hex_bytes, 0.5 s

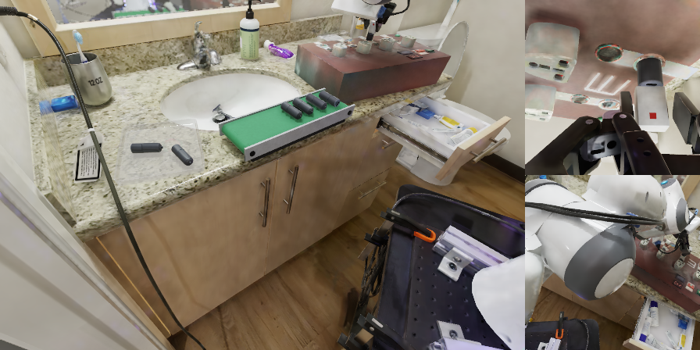R 365 217 921, 44 77 46, -72 0 69, 36. Camera 354, 3 70 71, 100 -4 0

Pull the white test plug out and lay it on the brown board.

7F87FF7F78108117F2FF8
